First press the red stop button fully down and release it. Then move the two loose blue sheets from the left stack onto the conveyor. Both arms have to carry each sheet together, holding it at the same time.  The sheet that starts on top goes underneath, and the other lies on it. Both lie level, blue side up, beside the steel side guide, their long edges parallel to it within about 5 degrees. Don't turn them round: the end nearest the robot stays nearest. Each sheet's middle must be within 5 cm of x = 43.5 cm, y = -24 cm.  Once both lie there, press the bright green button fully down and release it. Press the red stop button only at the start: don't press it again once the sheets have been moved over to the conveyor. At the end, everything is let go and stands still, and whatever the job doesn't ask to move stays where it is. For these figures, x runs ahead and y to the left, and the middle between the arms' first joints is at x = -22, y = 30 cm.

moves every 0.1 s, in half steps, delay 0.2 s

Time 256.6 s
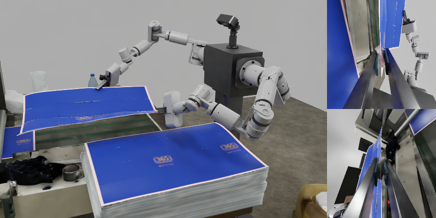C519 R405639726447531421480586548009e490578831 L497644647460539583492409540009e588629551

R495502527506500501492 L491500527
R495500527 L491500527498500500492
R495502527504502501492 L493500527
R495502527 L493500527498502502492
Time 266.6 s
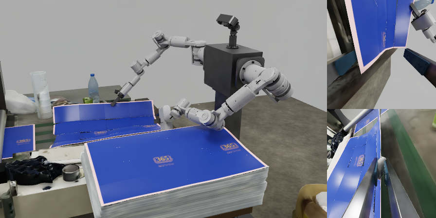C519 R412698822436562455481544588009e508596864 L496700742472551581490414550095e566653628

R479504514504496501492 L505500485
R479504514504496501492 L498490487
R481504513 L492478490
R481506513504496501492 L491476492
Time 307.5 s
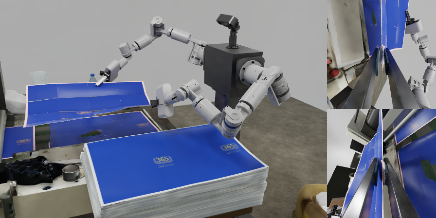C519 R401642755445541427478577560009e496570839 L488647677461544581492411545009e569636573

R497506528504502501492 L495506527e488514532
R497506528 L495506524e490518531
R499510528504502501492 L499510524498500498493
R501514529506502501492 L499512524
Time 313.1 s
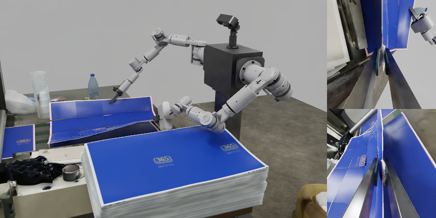C519 R411691814437560451480548585009e506591862 L493693736468551580490414551009e566653623

R506522520 L504522519
R506522520504502501492 L504522519502502498492
R507522518 L505520517
R506518513504500499492 L504514513
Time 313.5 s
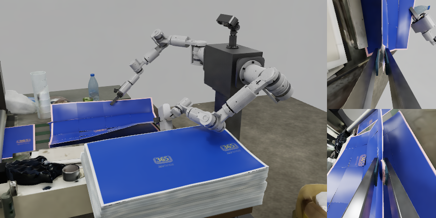C519 R412695817437562453480546587009e507593862 L494698739468551580490414551009e567654626

R502508509 L503506507500500500540
L500500502500500500540e494494497
L500500500500500500540e493492497
L498500500500500500540
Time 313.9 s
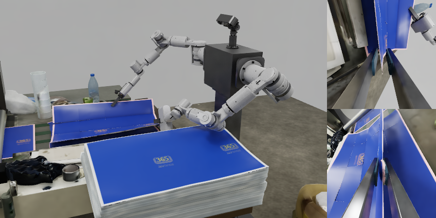C519 R413698820437563455481544588009e507594863 L494700741469551581490414550024e567654629

L500500500500500500540
L500500500500500500537
L500500500500500500524
L500500500500500500511
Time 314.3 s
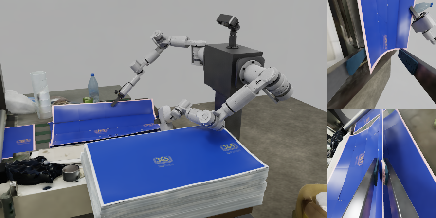C519 R413698820437563455481544588009e507594863 L494701741469551580490414550071e567653628

hold
hold
hold
R491502506 L502500492
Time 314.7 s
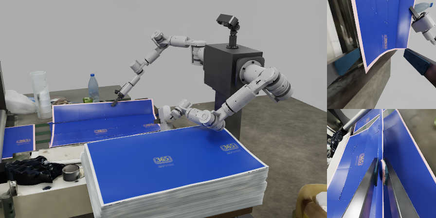C519 R413698820437563455481544588009e507594863 L494701741469551580490414550095e567653628

R481504515502496500492 L505500485
R478506516504494501492 L505500483
R483506513506496501492 L505500485
R483504513 L498490487
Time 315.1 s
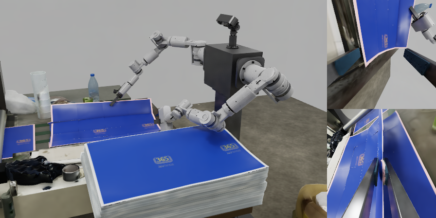C519 R410698822437563454479543588009e505595861 L495700740469550581490414550095e567654626

R483502513504496501492 L494480491
R483504515504496501492 L491476492
R483504513504496501492 L489476494
R488504510 L491480494
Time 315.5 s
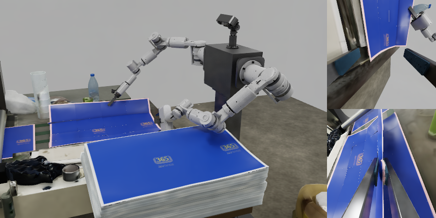C519 R406699825438564455477540589009e503596858 L495698738469551581490414550095e566654623

R488504510502498500492 L496482491500498502500
R486504511502498500492 L498484487
R486504511502496500492 L496486487e491490482
R488504510504496501492 L496488487e489488484
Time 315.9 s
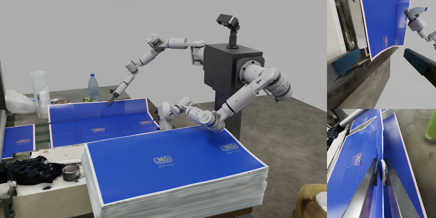C519 R403700828439565455474538589009e501599856 L493693736468550580490414550095e565652622

R488504508 L496488489
R489502506 L498488491
R493502505502498498492 L499490494
R495502505 L499492494
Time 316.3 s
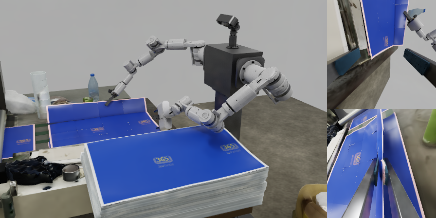C519 R401700830439565455472536589009e499601853 L493691734468551580490414550095e564651618

R493502505 L497494493
R493502507502498500492 L497494493
R495502505 L499494494
R495502505 L499494494
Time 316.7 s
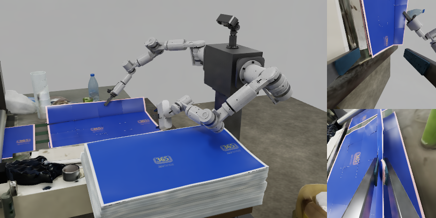C519 R399700831440566455472535589009e497603852 L492689732468551580490414550095e563650617

R495502503 L499494494
R495502503 L499494496
R495500503502498500492 L499496496
R497502504 L499496496
